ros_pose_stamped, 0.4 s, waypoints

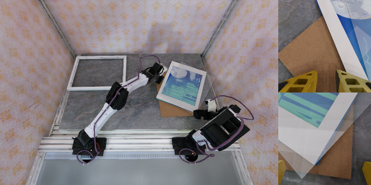R 193 -422 34, 54 21 -81, 11 -98 -18, 92. L 486 -167 35, 50 -48 -72, -69 -72 0, 23. Camera -112 3 852, 49 0 -87, 0 -100 0
right_pose: {position: {x: 0.1933, y: -0.4218, z: 0.0336}, orientation: {x: -0.952, y: -0.027, z: -0.287, w: 0.104}}
right_gripper: {position: 0.0924}
left_pose: {position: {x: 0.4861, y: -0.1674, z: 0.0349}, orientation: {x: 0.860, y: -0.346, z: 0.347, w: 0.142}}
left_gripper: {position: 0.0225}

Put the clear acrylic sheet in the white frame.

right_pose: {position: {x: 0.1965, y: -0.4237, z: 0.0192}, orientation: {x: -0.951, y: -0.020, z: -0.292, w: 0.097}}
right_gripper: {position: 0.0930}
left_pose: {position: {x: 0.4862, y: -0.1675, z: 0.0350}, orientation: {x: 0.860, y: -0.346, z: 0.347, w: 0.142}}
left_gripper: {position: 0.0236}
